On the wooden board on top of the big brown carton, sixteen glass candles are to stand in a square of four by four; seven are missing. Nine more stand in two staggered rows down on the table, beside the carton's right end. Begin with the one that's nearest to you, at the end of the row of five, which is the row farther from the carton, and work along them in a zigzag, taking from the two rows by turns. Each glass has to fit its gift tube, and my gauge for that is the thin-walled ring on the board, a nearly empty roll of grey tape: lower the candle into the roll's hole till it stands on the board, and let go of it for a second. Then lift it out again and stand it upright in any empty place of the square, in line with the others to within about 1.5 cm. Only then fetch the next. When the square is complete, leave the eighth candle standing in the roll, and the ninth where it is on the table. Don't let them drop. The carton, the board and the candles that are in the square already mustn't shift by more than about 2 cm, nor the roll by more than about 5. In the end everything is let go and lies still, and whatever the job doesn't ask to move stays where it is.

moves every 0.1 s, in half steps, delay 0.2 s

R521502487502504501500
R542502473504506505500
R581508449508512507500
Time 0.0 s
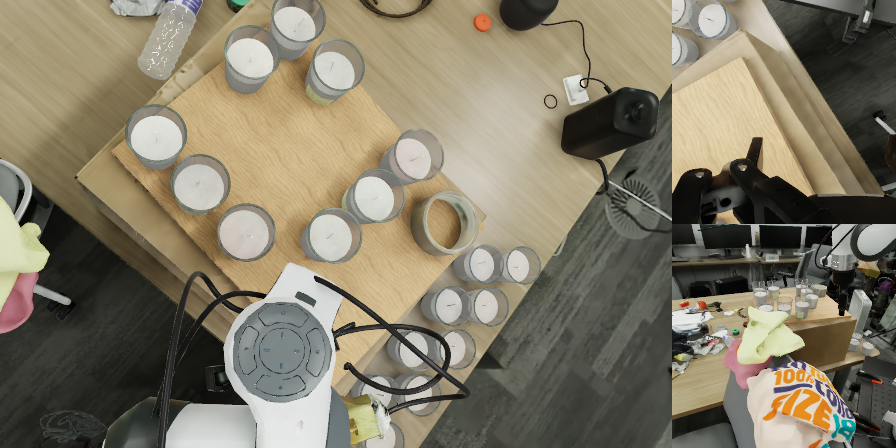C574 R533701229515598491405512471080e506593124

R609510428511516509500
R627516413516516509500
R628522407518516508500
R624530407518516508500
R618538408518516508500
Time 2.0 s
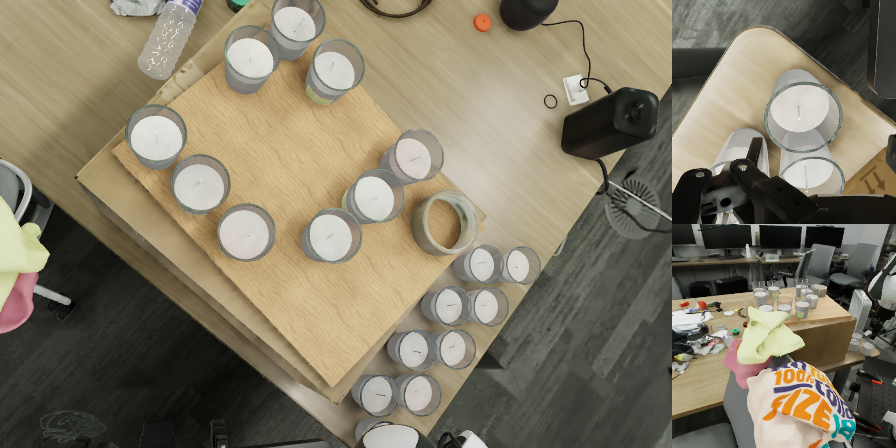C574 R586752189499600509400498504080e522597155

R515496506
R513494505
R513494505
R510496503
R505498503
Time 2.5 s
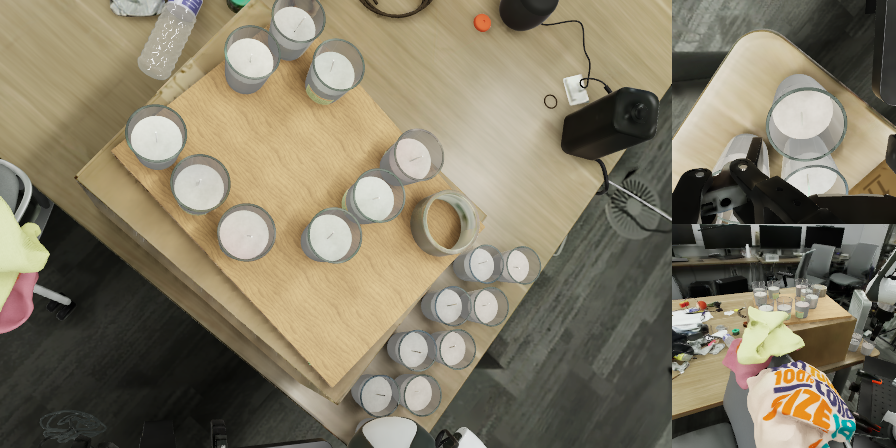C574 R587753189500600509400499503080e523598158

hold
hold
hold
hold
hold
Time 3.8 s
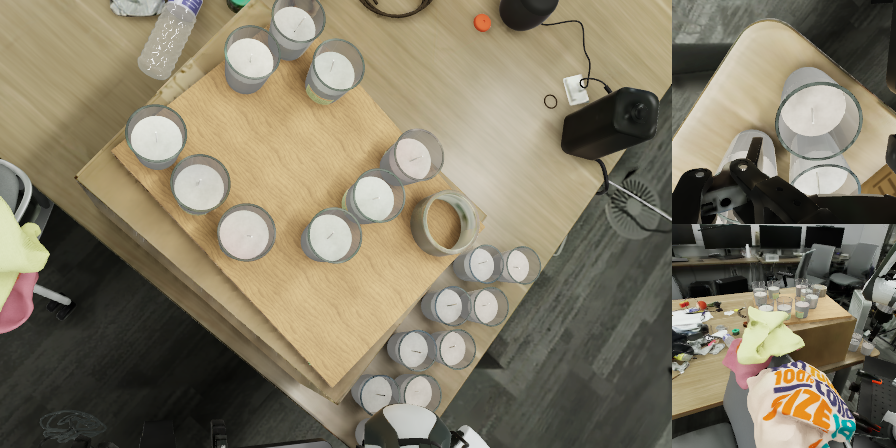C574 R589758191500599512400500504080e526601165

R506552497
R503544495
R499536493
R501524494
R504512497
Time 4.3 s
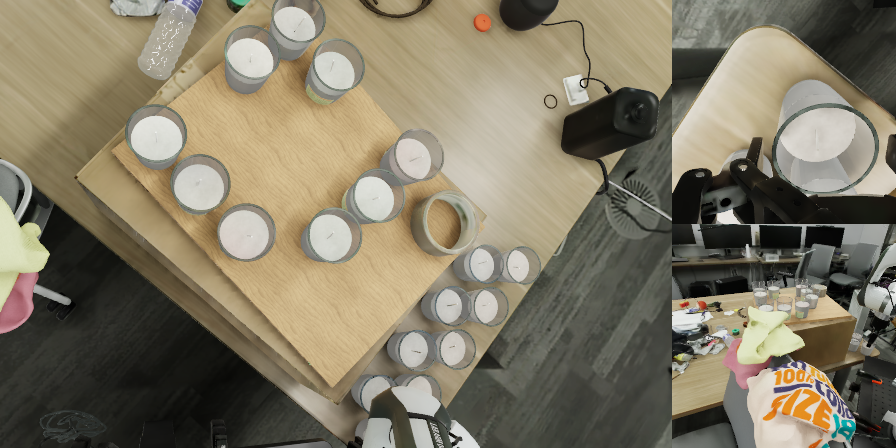C574 R588766190500599511400499504080e530606172

R507506499
R506502501
R506500501
R504502500
hold
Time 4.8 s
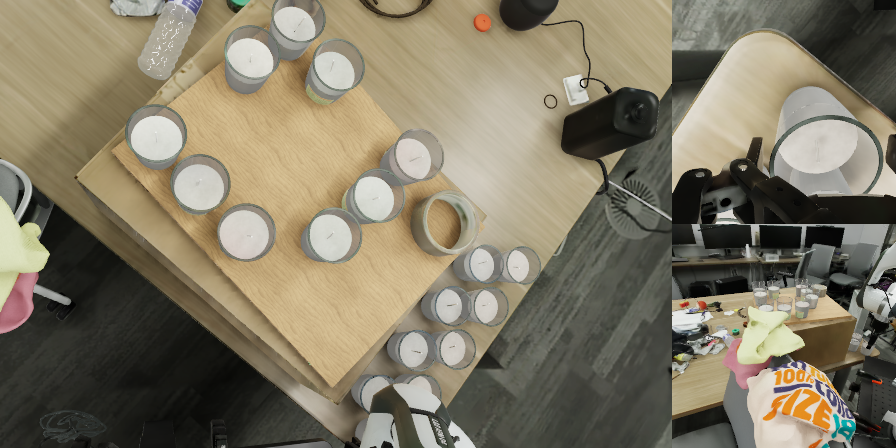C574 R588768190500599510400499503080e532608174

hold
hold
hold
hold
hold
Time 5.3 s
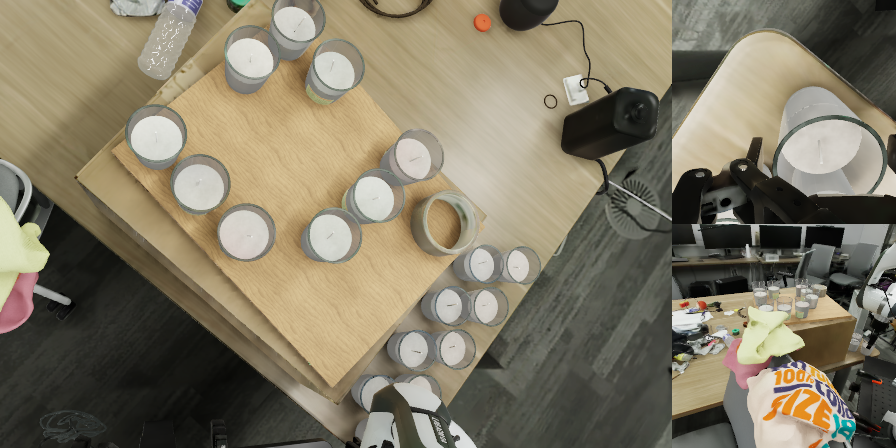C574 R589768190500600510400500503080e532608174

hold
R500498500500500500460
R500498500500500500460
R500498500500500500460
R500498500500500500460
R500498500500500500460
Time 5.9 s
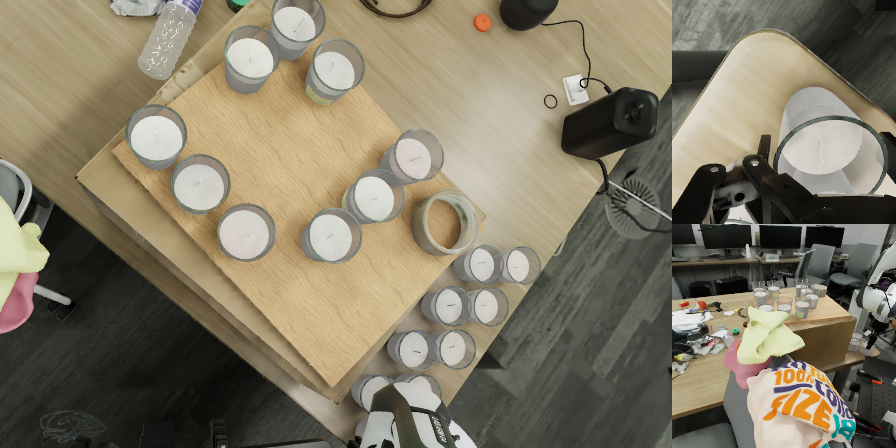C574 R589768190500600510400500503069e532608174

R500498500500500500460
R500498500500500500460
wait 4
R493478487
R487456474
R485424466
R478394469
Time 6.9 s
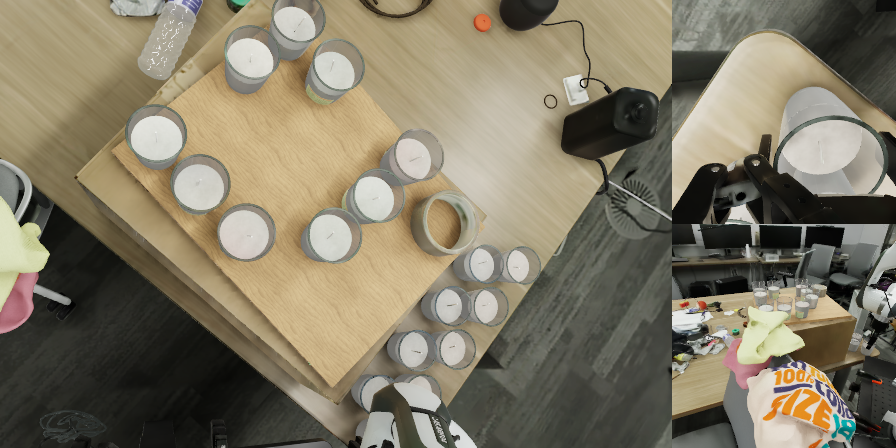C574 R589768188500600509400500502069e530606171

R471360486508502502490
R461338501510504506490
R455328527514504508490e430440208
R459314544514506508490e426462220
R472306567513506505490e427480262
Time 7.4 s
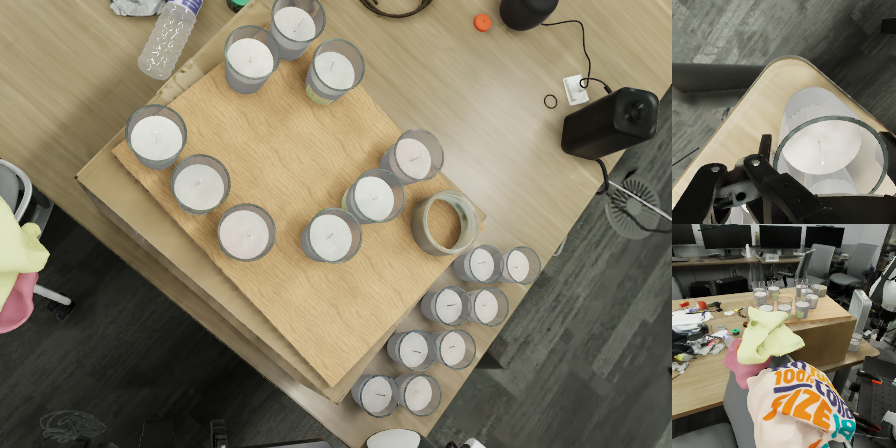C574 R592750183503600505400503500069e523598152

R489302581511506501490e434492316
R497320595509506500490
R500346603
R501374608
R502390616494502503490
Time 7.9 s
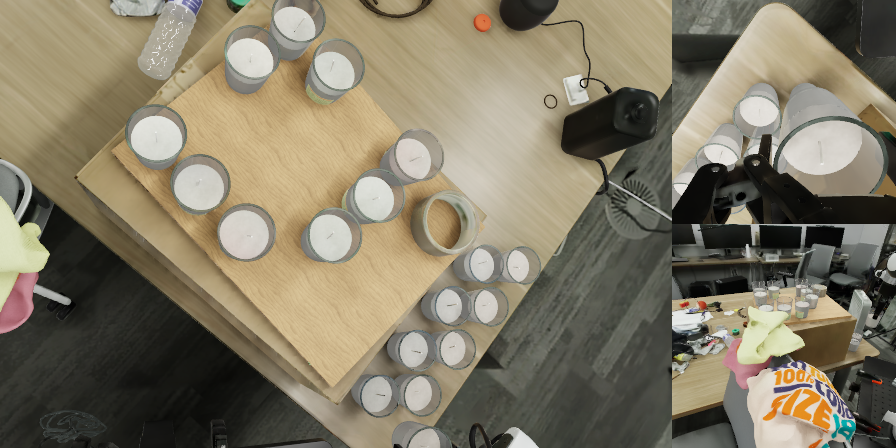C574 R590718199501599513400501502069e515594125

R502400627494502503490
R504404635494504503490
R507412639493504505490
R507416644491504504490
R509422647491504504490
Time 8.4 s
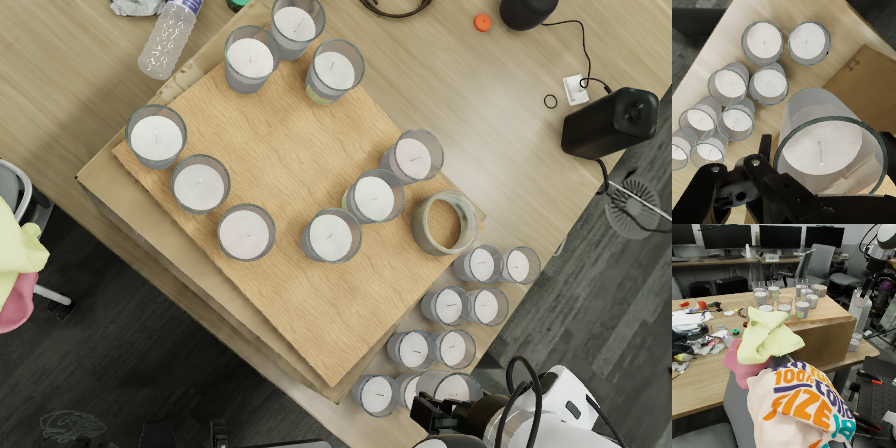C574 R590697221502599514400502501069e515594129

R510426650492504502490
R510432654492504502490
R509436659492504502490
R509450659492502502490
R510460657492502502490
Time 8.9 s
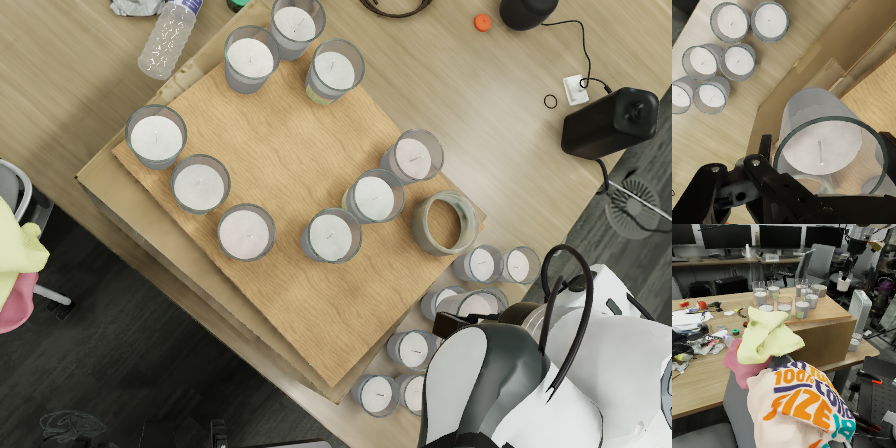C574 R592683247501599514400501502069e517595147

R512486642492502502490
R514506627492502502490
R508524587492502502490
R505534553492502502490
R500524525494502503490
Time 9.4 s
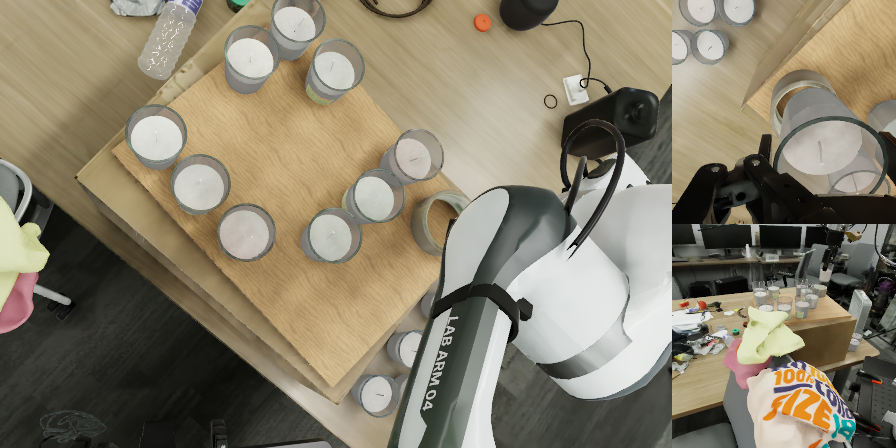C574 R593679271501599513400501501069e519600167

R496510511495504504490
R496496507
R494492506
R492492507
R490496506
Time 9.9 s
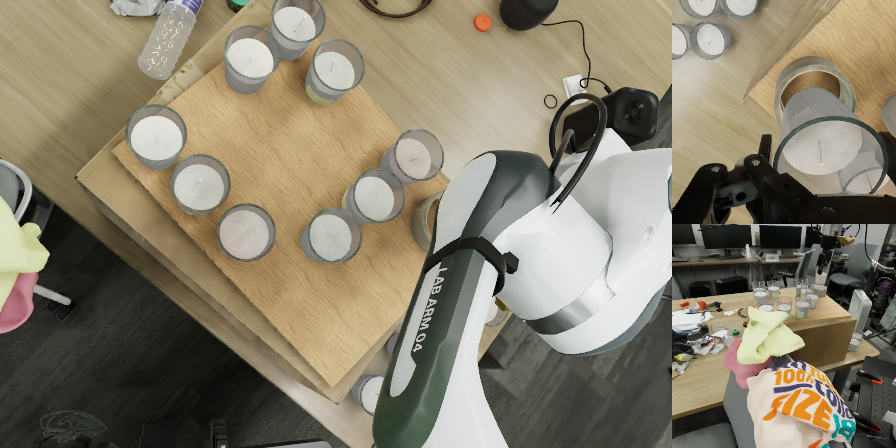C574 R595683274502599511400502502069e520604173

R492498507
R494500506
R498502503
hold
hold
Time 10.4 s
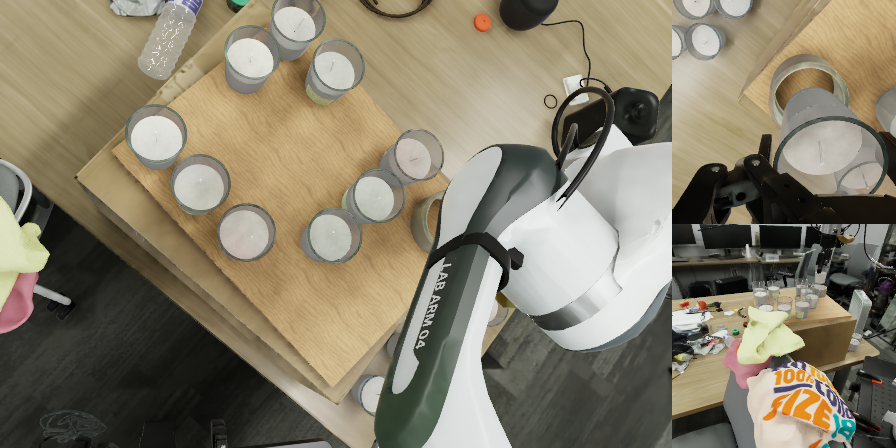C574 R593682274500600510400500503069e520604174

hold
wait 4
R501516503
R503534506
R503554506
R506568506
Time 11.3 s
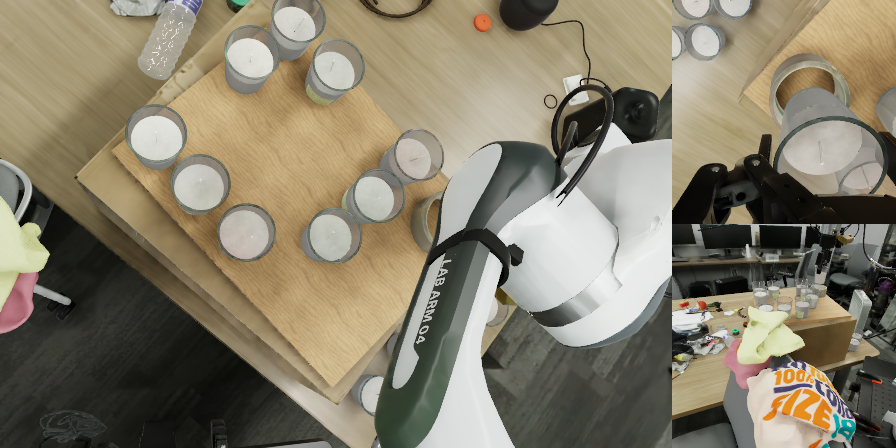C574 R593683275500600510400499503069e520605175

R505570503
R504568497
R501558494504496497490
R499548493504496497490
R498538492505496498490
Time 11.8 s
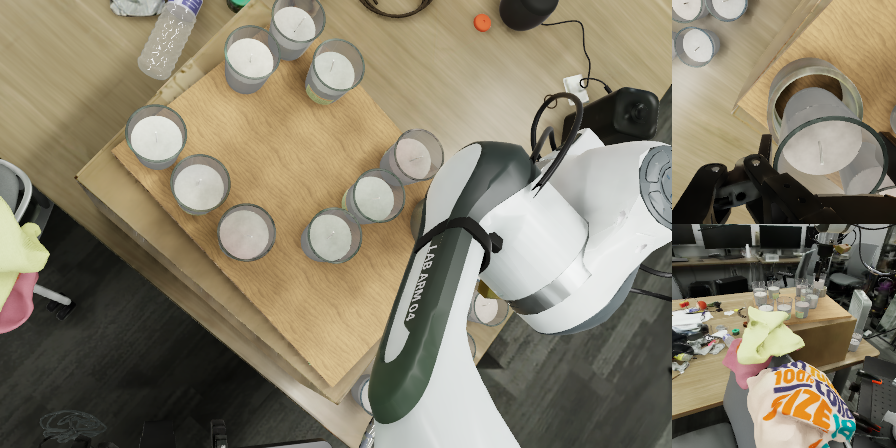C574 R594695275499600508400499505069e521606178

R498530495505494498490
R500520496505494498490
R500514496504494497490
R502508497504494497490
R501506498504494497490
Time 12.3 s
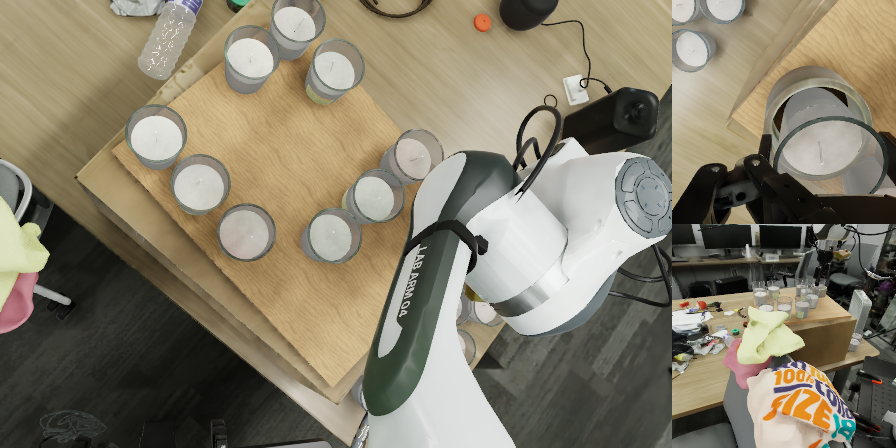C574 R593699274499600508400499505069e521607178

R501506498504496497490
R501506498504496497490
R500506496504496497490
R498504495
R497502496
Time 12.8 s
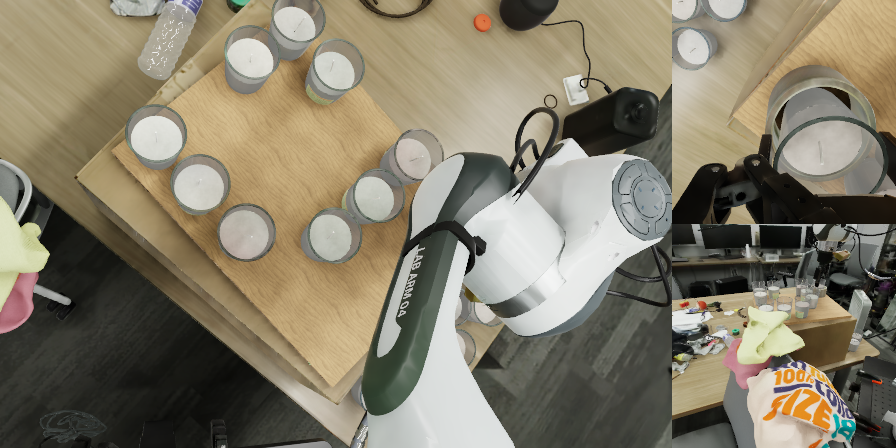C574 R594700275500600509400500504069e521607178

R496502495
R497502496
R497502496
R497502496
R497502496
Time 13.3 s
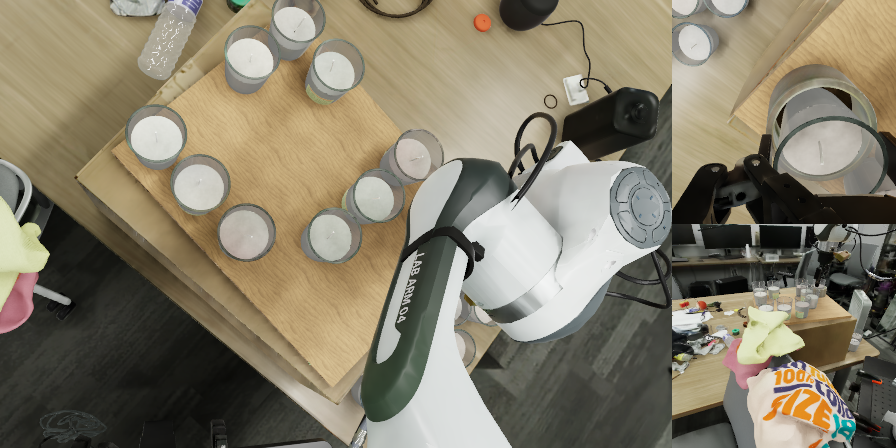C574 R594700275501599511400500503069e521606177

R497502496
R499502497499500502514
R498500499499500502512
R498500499499500502512
R500500500499500502507
R499496502
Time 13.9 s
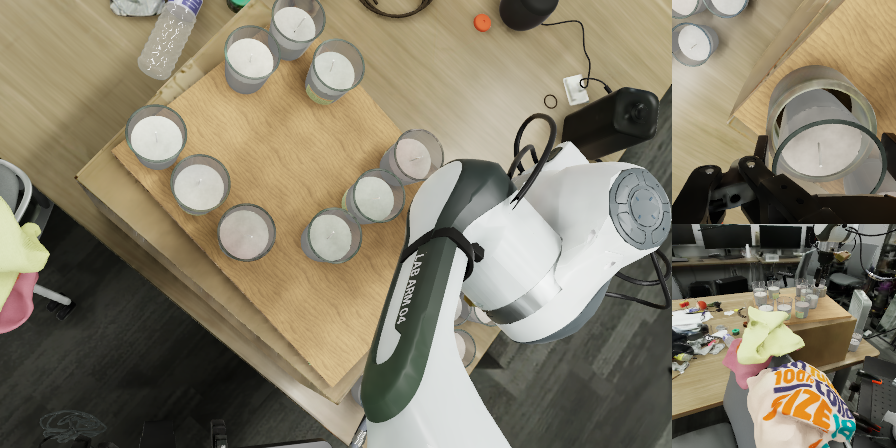C574 R593700274500599510400500503081e521606177

R501494503
R501494503
R501494503
R502494501
R502496501
R503496502
R503498502
R503500502
R503502502
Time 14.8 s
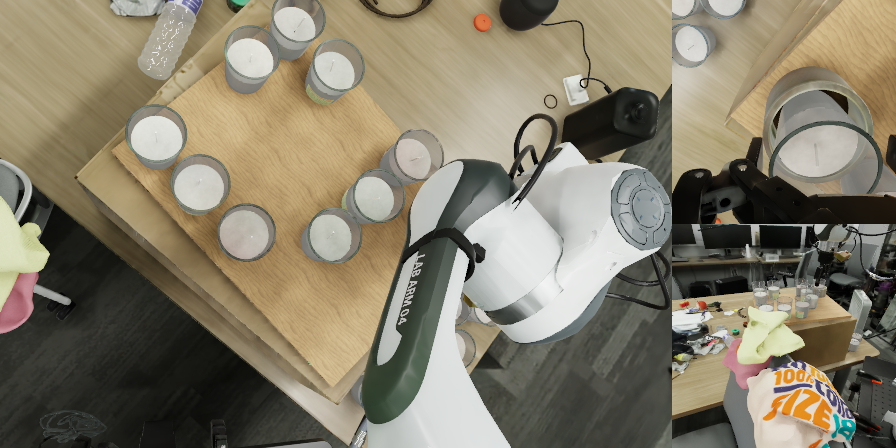C574 R593699274500599511400499503081e521606177

R503504502
R503504502
R503504502
R503504502
R503504502
R503504502
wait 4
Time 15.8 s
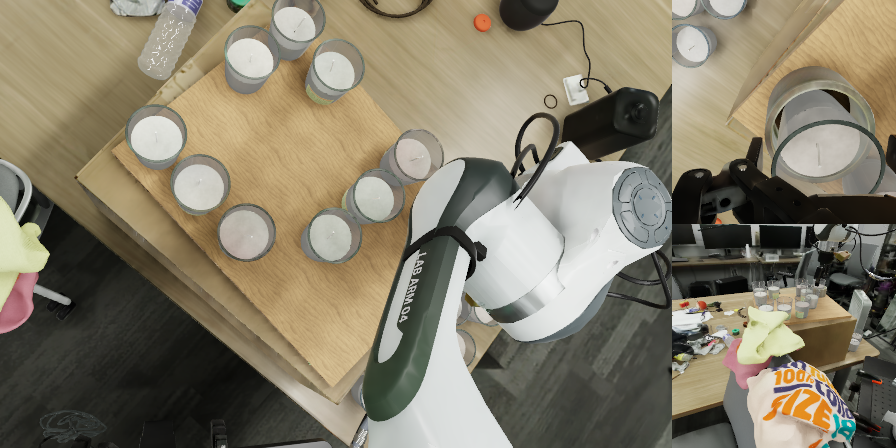C574 R594700274500599510400499503081e521606177

hold
hold
R498500499500500500460
R498500499500500500460
R498500499500500500460
R498500499500500500460
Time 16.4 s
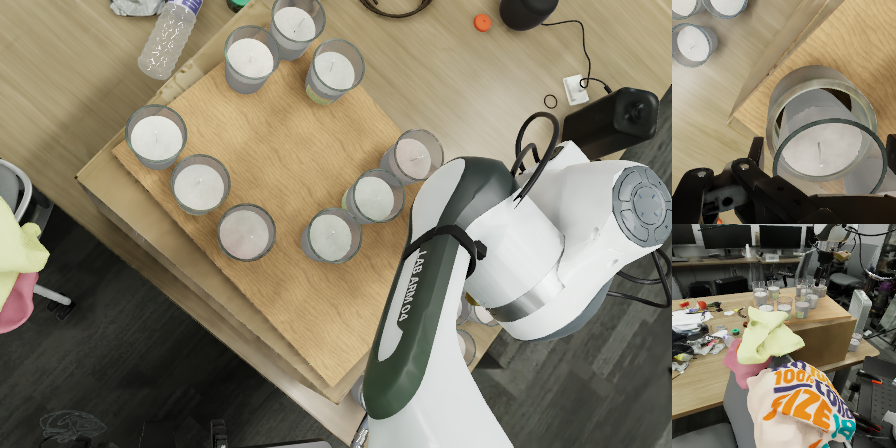C574 R594700275500599510400500503070e521606178

R498500499500500500460
R498500499500500500460
R498500499500500500460
hold
hold
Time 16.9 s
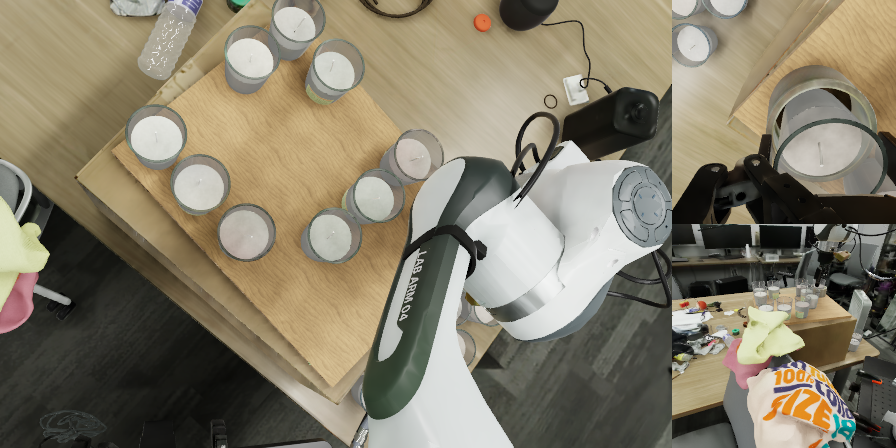C574 R594700275500599510400499503069e521606177

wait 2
R498478499
R497456496
R497422496
R499392497
R492362507
R484344516
R460356546498504495490
R441376572497504494490
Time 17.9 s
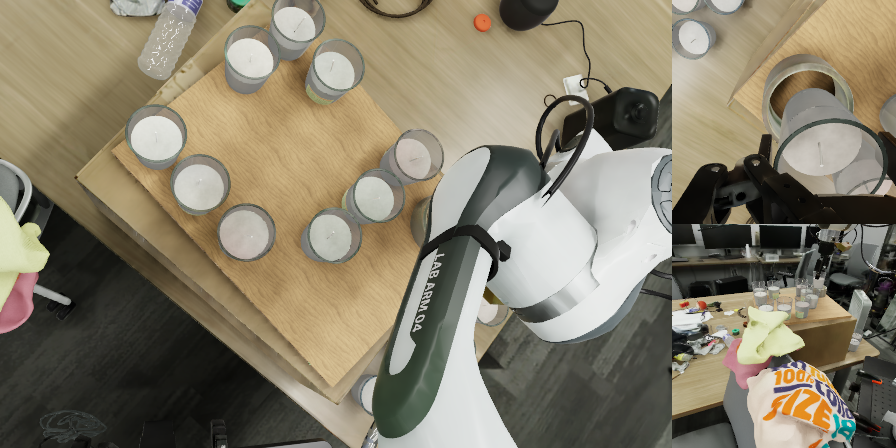C574 R592684276497599511400497501069e520605176

R421416600497504494490
R415450619495504493490
R421486625496506491490
R429506627495506493490
R444520613497506494490
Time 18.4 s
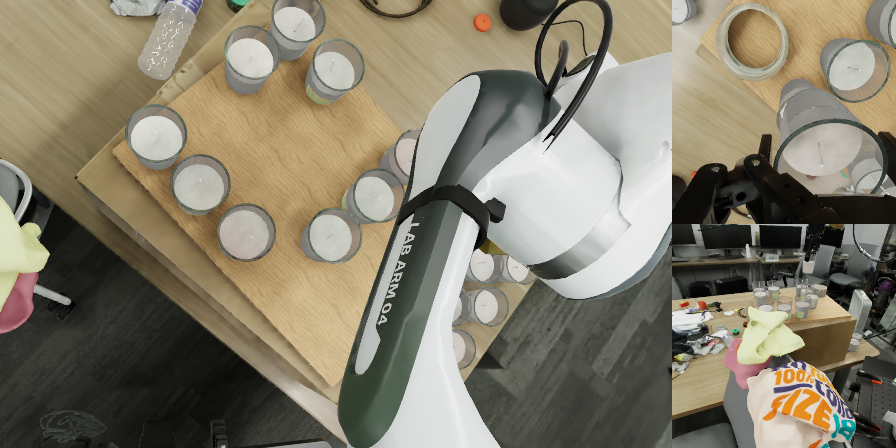C574 R575667291497599512400497500069e518608180

R455524596498506495490
R472524567500506496490
R482520540501508498490
R492506523501508498490
R498494515503506499490
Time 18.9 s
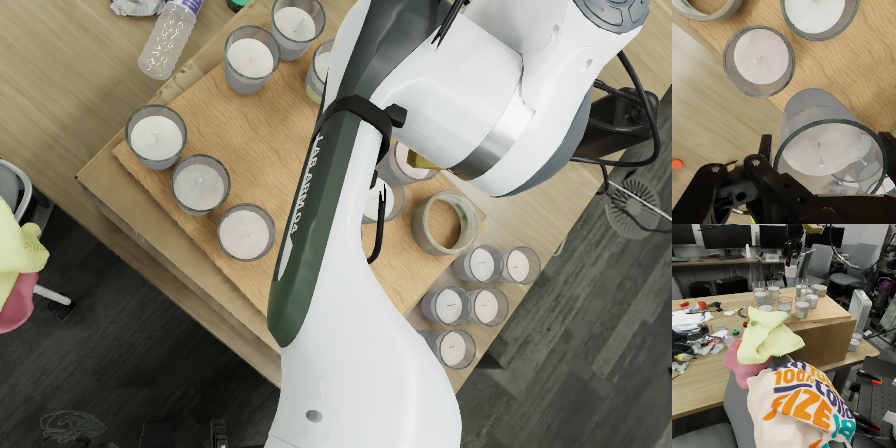C574 R565675306499600509400499500069e517616191

R502486513504506497490
R502484513504506497490
R500486512503506499490
R501488510503506499490
R501490510
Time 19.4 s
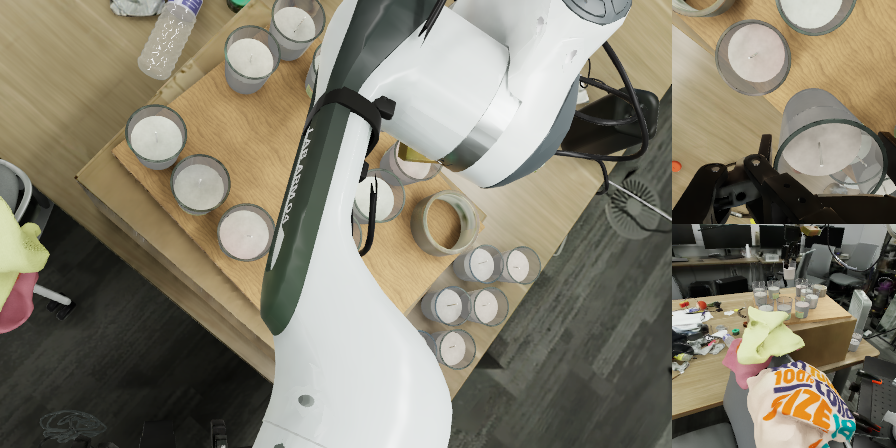C574 R565675307500600509400500501069e517617193

R501494507
R503500504
R502502501
hold
hold
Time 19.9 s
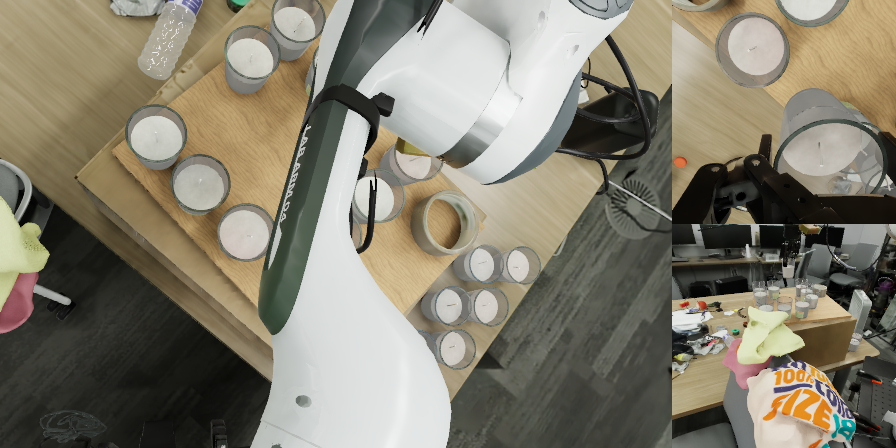C574 R565674308501599510400500503069e517618193

hold
hold
hold
hold
hold
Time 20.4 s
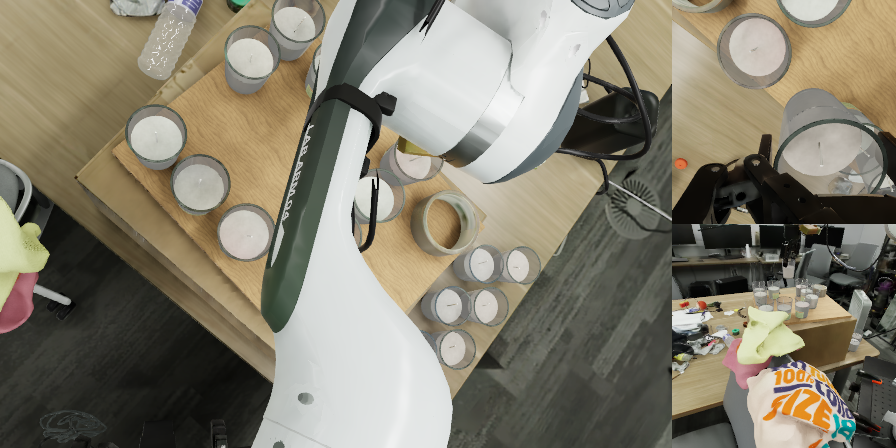C574 R565674308500600510400500503069e517618193

R500518504
R501534510
R501552510
R504566509
R505570507
R503572504
R500568500
R499566497
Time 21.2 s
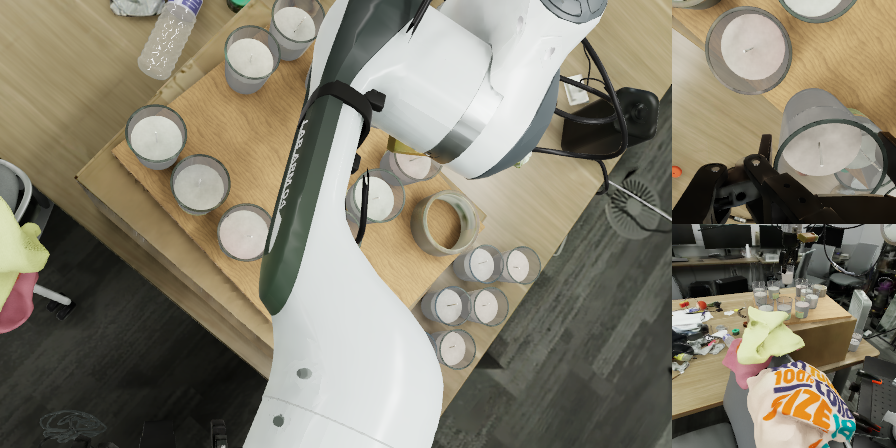C574 R566684310500600508400500503069e517620195

R497562494
R496560491
R494552490
R492546489504496497490
R492536489504496497490
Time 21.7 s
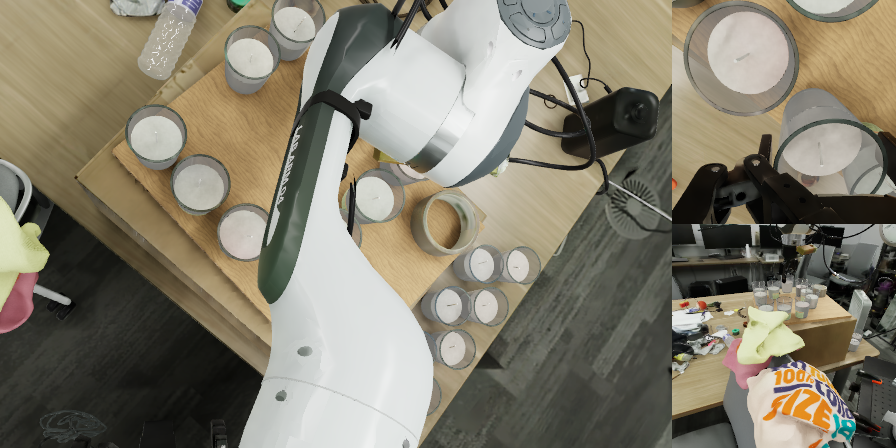C574 R566695310499600508400499505069e517620196

R492528489504496497490
R492516489504494497490
R493508492504494497490
R493506492503494499490
R494506490
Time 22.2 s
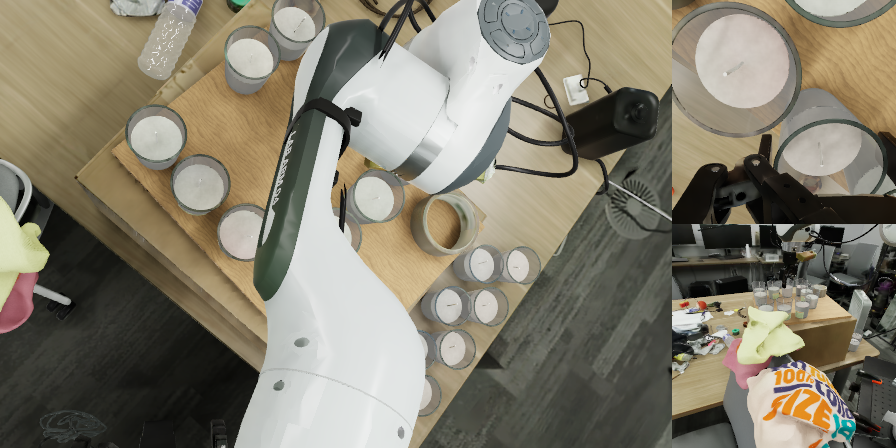C574 R566700309500600509400500505069e516620196

R494506490
R494506490
R492506489
R493504487
R495504488
R497504489
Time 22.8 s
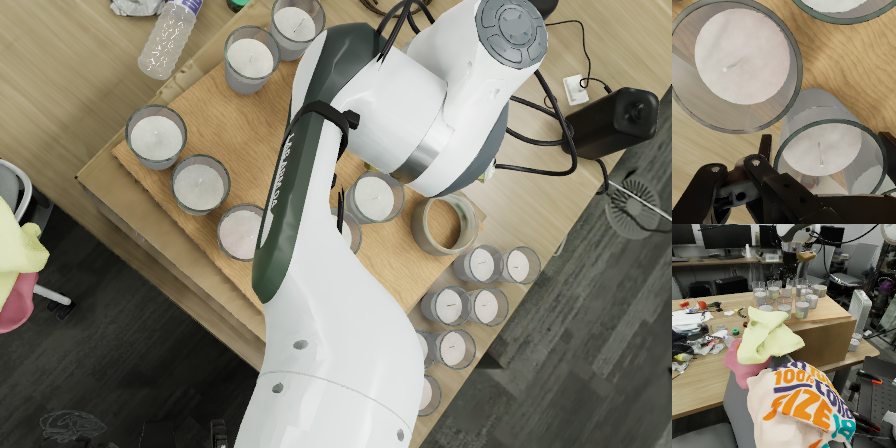C574 R565700310500599511400500503069e516619195

R500504491
R503504495
R504504497
R503504499
R503504499
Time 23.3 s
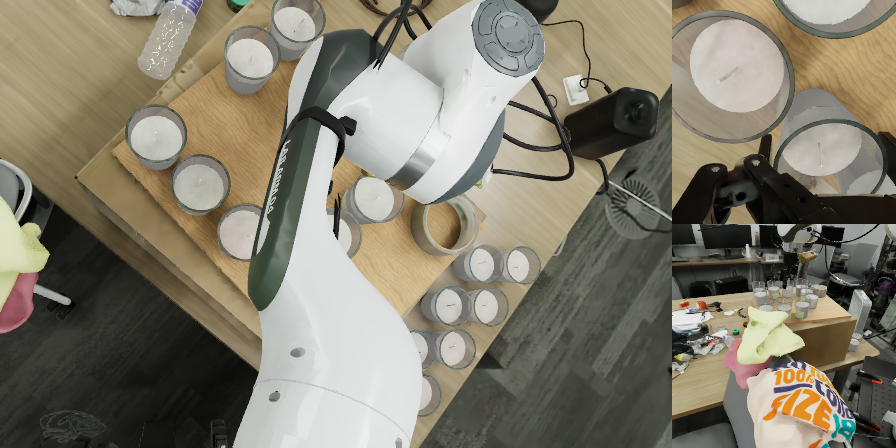C574 R564700308500599510400500502069e515618194

R503504499
R503504499
R503504499
R503504499
R503504499
R503504499
R503504499500500500514
R503504499500500500512
R503504499500500500512
R503502502501500498507
R501496507
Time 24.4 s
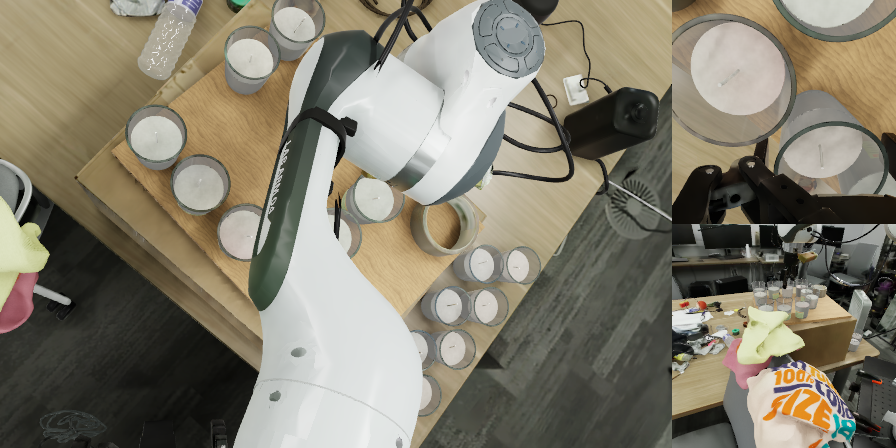C574 R565701307500600510400499503081e515618194

R497492510
R499492511
R500494509
R502494505
R503494504
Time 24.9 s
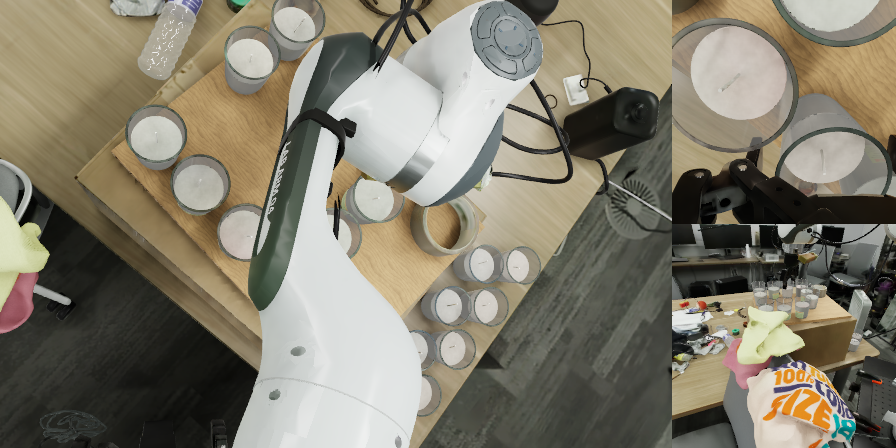C574 R565701308500599510400500502081e515618194

R502496501
R500476500
R499458497
R500428496
R500408488
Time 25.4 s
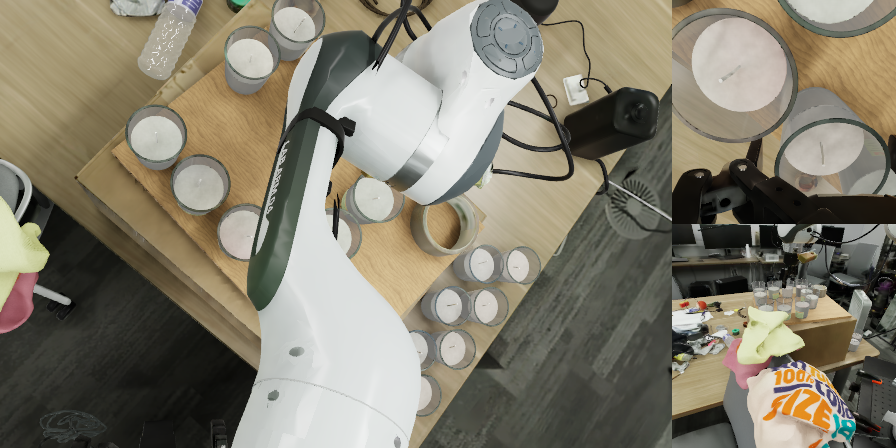C574 R565699309501599512400501502081e515617193

R508402449495490502500
R518408411496480500500
R527442371497470501500
R529474342496466503500
R525508321497464505500
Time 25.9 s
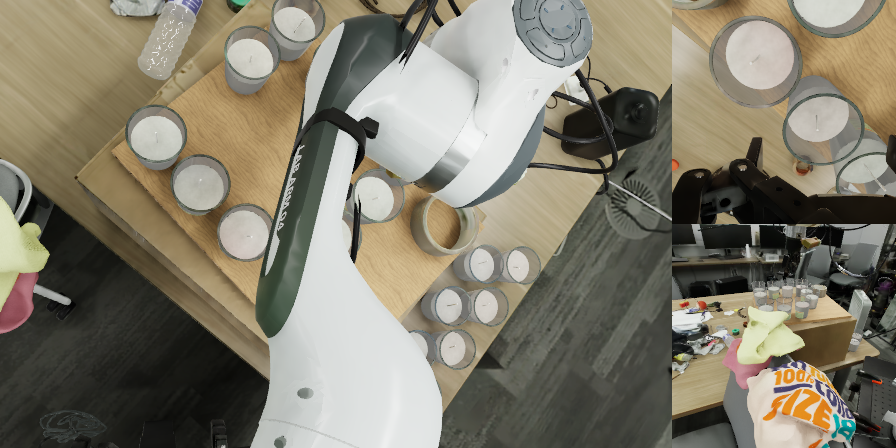C574 R568682304502599513400502495081e515612187

R519528318500462504500
R514546320503460504500
R510554322503460504500
R507560325503460504500
R508564330503460502500
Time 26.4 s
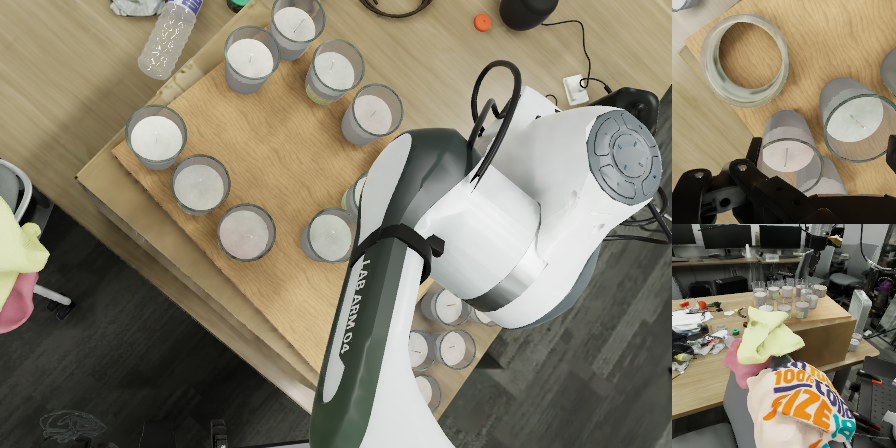C574 R577686275498599511404501473081e516601168

R507570336505460503500
R508574342506460501500
R509582349506460501500
R511586355504460500500
R509594365504460500500
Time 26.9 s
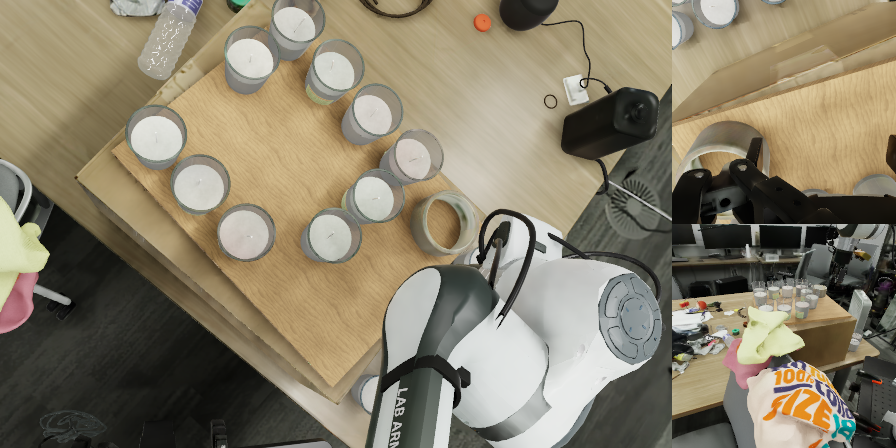C574 R583701244493599510414499449081e517595151

R511600373504460500500
R512610385504460500500
R513618395504462500500
R511628412505466503500
R513640424505470503500
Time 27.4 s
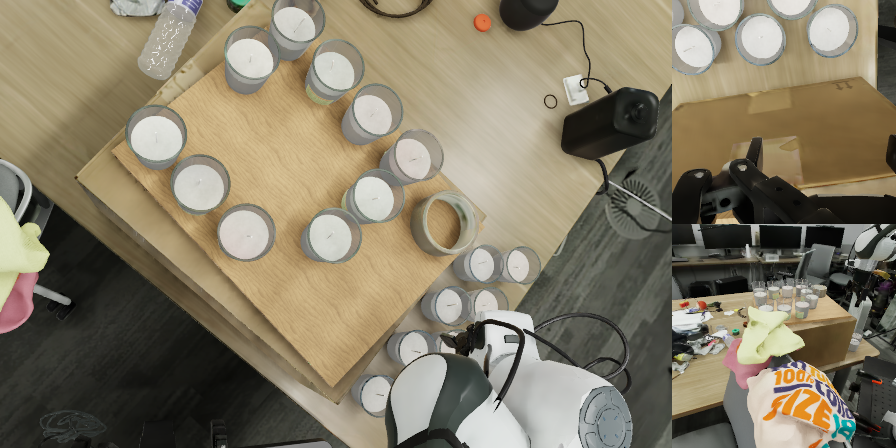C574 R586719222490599509427499431081e519595148

R512646442502480501500
R512650454498488499500
R506638469497494498500
R500624479
R494596485
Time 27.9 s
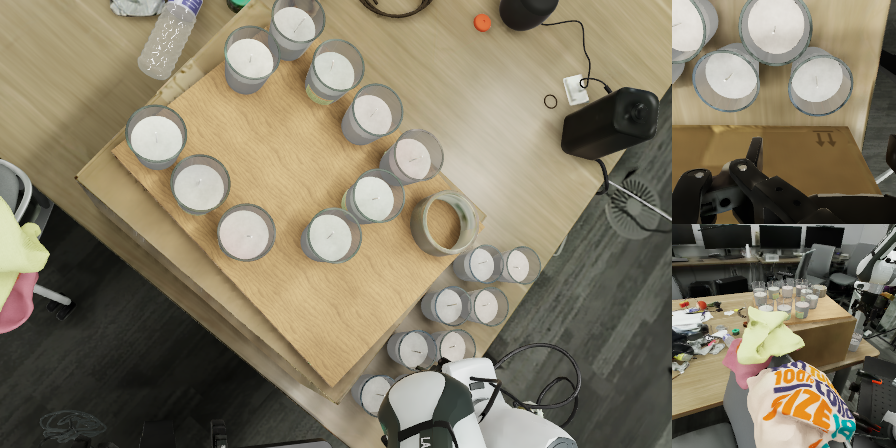C574 R588743211487599510436500423081e523598159

R489570487
R492540493
R497518498
R499506502
hold
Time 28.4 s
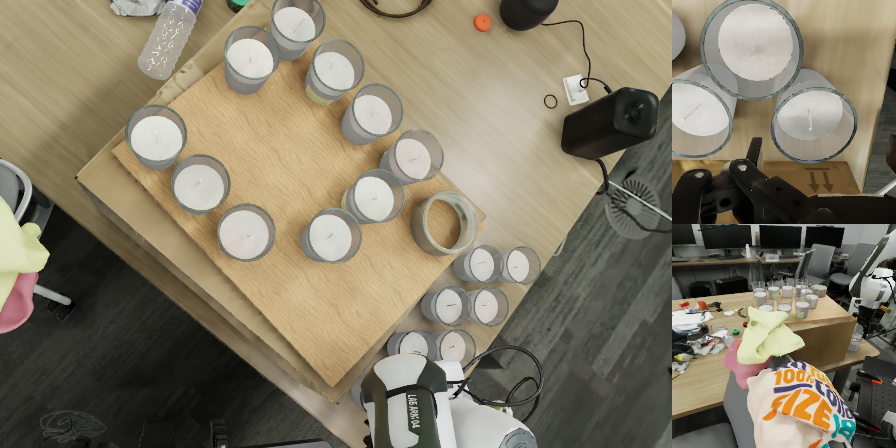C574 R586757208488599507437498422081e526604170

hold
hold
hold
hold
hold
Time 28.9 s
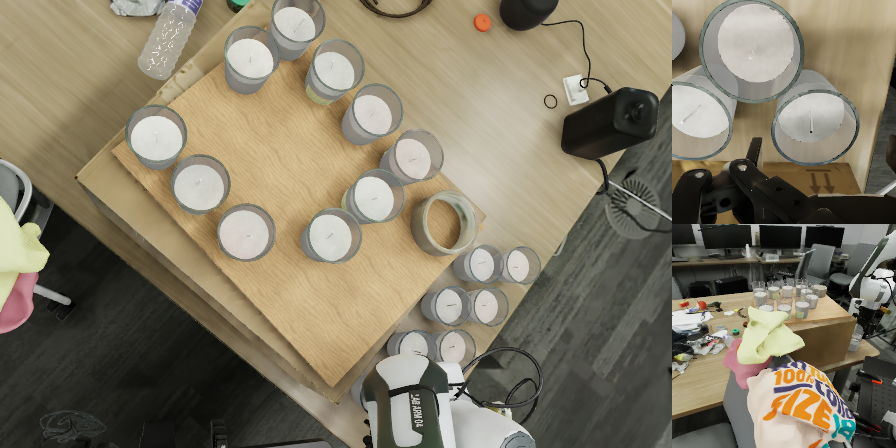C574 R586757208488599509437499422081e526604171

hold
R505510507
R512524511
R513538510
R513550505
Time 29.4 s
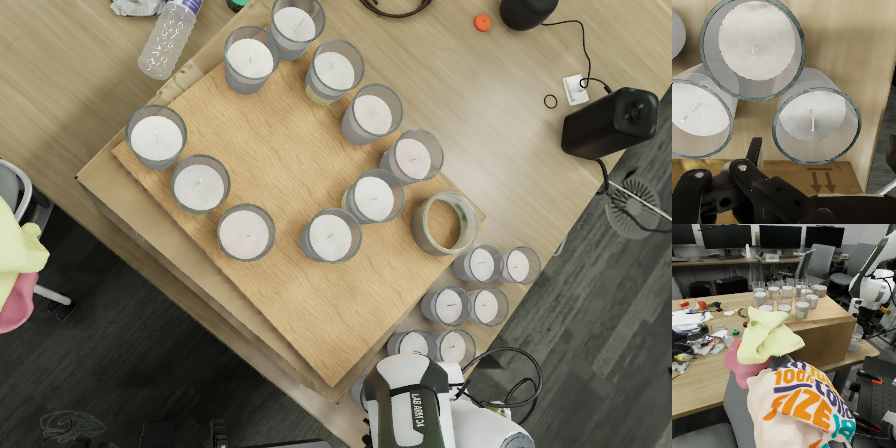C574 R586757209488599510437500422081e527605171

R512558500
R508560498
R505554496
R501546494
R503532495
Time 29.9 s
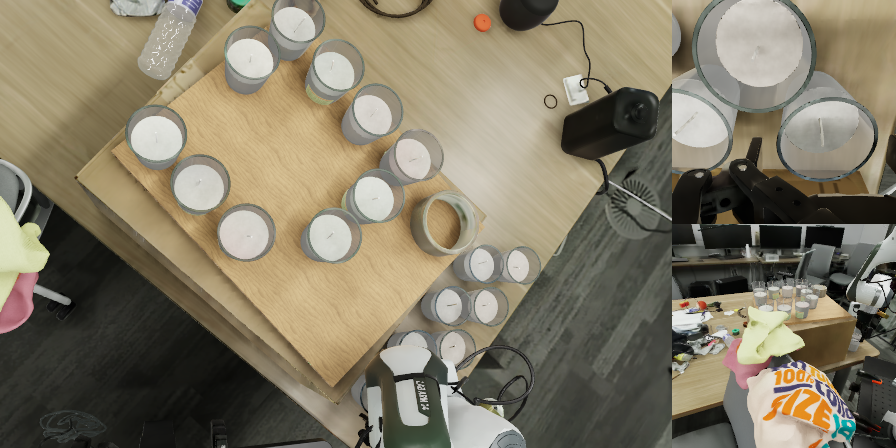C574 R586765209488599511437500423081e530608175

R506520497
R507512499
R508510502
R506510501
R506510501
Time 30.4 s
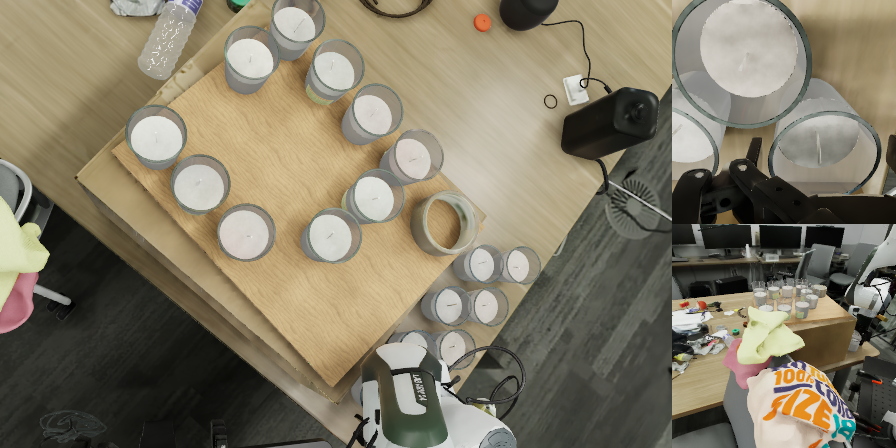C574 R586767209488599510437500422081e531610178

R504510500
R504508500
R503506499
hold
hold
hold
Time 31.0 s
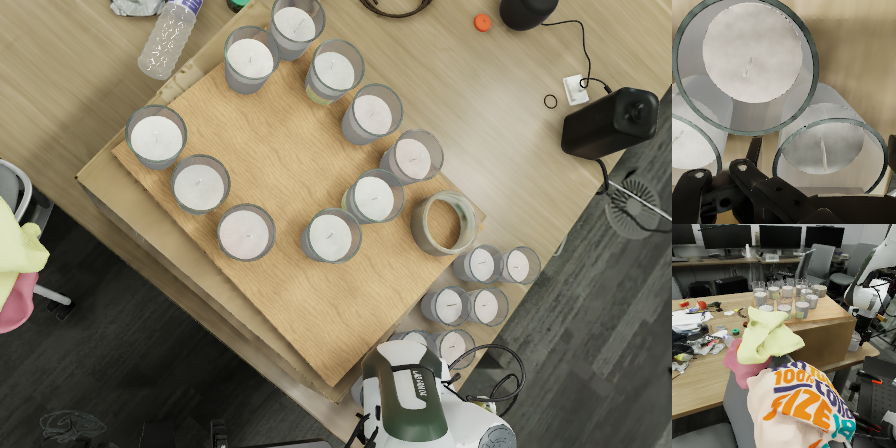C574 R586769209488599509437499422081e532611179

hold
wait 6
R500496500502500501460
R500496500502500501460
R500496500502500501460
R497496501502500501460
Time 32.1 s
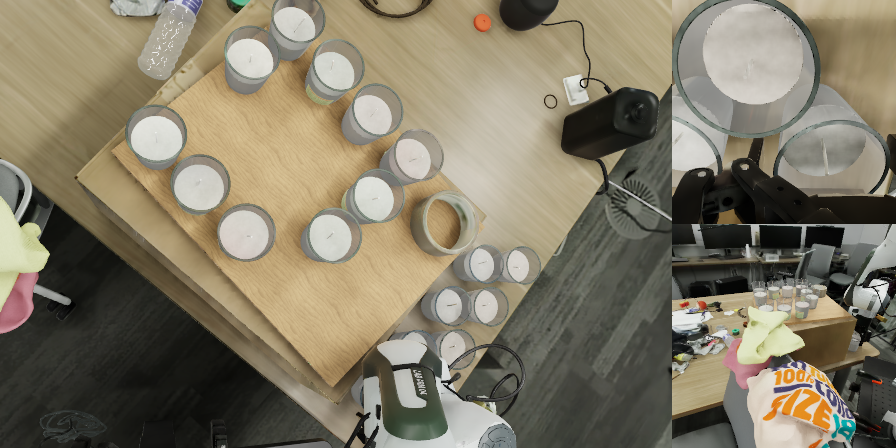C574 R587769209488599509437500422070e532611179

R497498501500500500460
R497496501500500500460
R497496501500500500460
R497496501
R497496501
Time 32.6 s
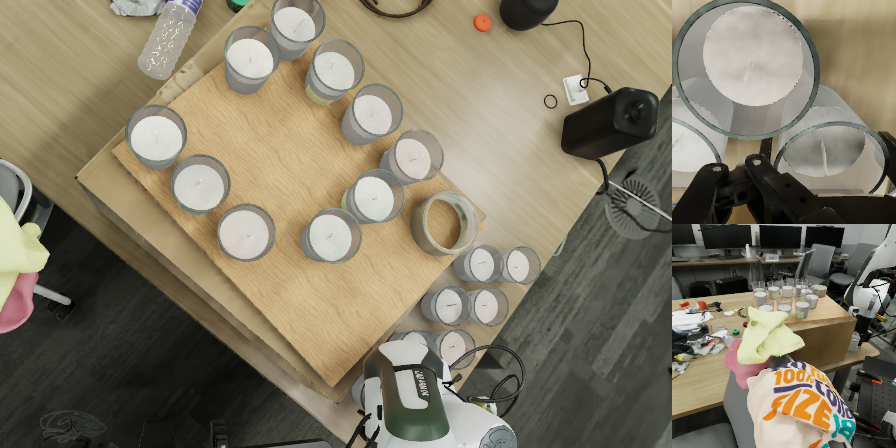C574 R587769209488599510437500422068e532610178

R497496501
hold
R484476491
R471456479
R465424473
R461396471
R466364479500504500490
R468342487503506504490
R475328500504520505490
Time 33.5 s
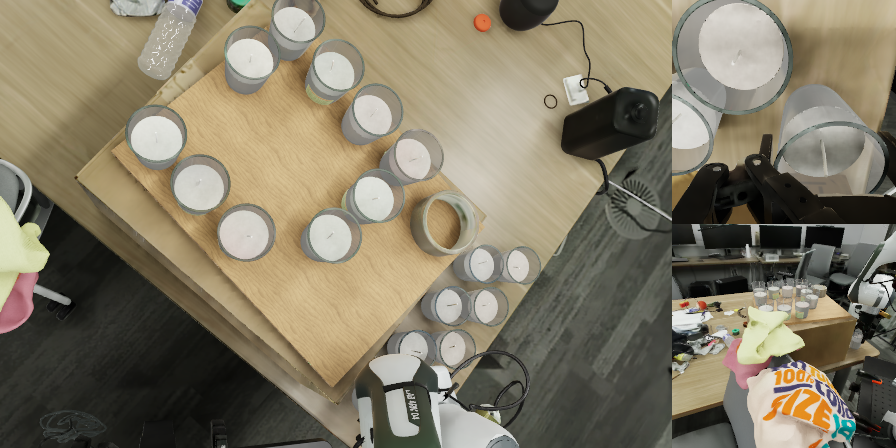C574 R584758206489599508438500421068e527604167

R480322507504532505490
R487324520505540503490
R492328530503542502490
R501338547501544503490
R512344560497544501490
